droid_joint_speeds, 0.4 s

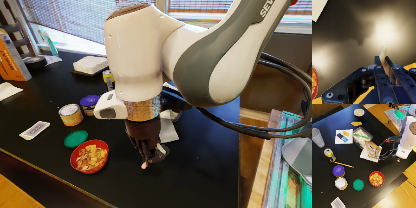R joints -15 17 52 -137 -20 144 -27, 378 318 116, -4 2 -100, -99 16 4, 10. Camera 213 501 479, 48 -65 -59, -82 -58 -3

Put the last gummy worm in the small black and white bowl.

[-0.40, -0.58, -0.07, -0.43, 0.91, 0.13, -0.30, 1.00]
